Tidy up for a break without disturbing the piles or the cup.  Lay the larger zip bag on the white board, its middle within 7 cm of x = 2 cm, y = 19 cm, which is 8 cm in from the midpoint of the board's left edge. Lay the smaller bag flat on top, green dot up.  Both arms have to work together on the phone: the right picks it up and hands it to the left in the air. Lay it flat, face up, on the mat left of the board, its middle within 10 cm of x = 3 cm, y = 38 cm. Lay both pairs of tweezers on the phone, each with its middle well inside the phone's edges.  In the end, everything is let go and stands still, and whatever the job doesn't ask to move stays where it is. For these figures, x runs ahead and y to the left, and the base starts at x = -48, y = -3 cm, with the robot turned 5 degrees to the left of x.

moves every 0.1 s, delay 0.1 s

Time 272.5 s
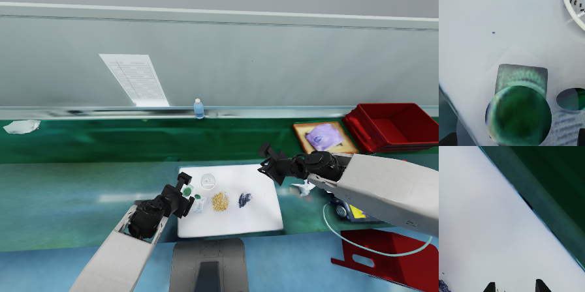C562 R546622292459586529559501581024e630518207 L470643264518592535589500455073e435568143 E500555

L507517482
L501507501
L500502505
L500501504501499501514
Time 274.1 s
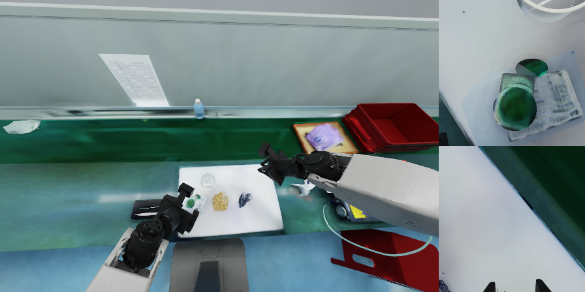C562 R546622292459586529559501581024e630518207 L473633256520590540590500456084e440565131 E500555

L492475485503500499500
L498488492
L499494499
L499497501
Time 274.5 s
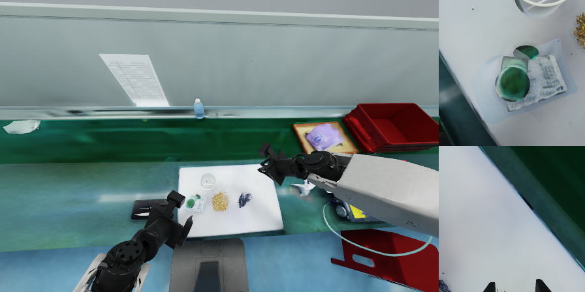C562 R546622292459586529559501581024e630518207 L471625251521588543590500456084e439562122 E500555

L498498501
L498498501
L498498501
L499499500
L499499500
hold
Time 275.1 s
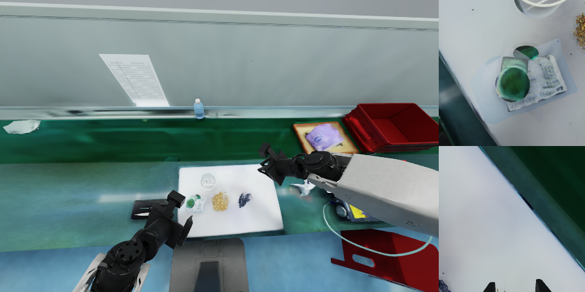C562 R546622292459586529559501581024e630518207 L471625251522588543590500456084e439562122 E500555

hold
hold
hold
hold
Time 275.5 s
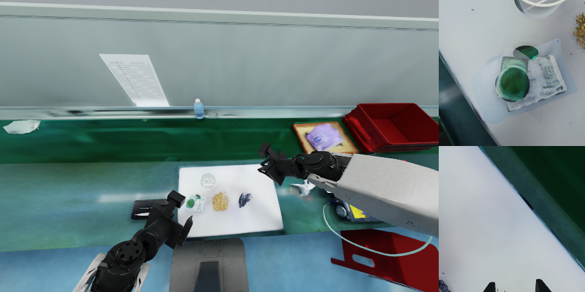C562 R546622292459586529559501581024e630518207 L471625251522588543590500456084e439562122 E500555

hold
hold
hold
hold
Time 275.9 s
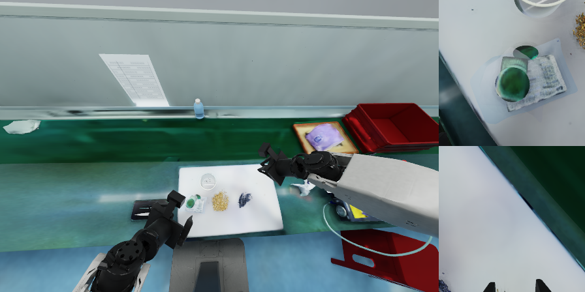C562 R546622292459586529559501581024e630518207 L471625251522588543590500456084e439562122 E500555

hold
hold
hold
hold
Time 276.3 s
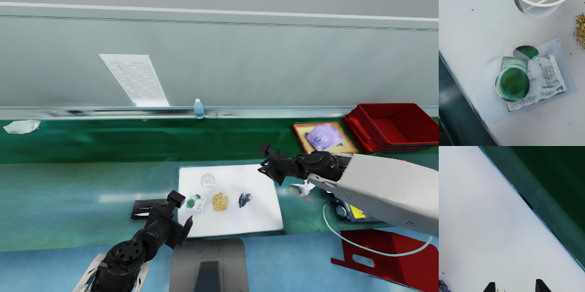C562 R546622292459586529559501581024e630518207 L471625251522588543590500456084e439562122 E500555

done
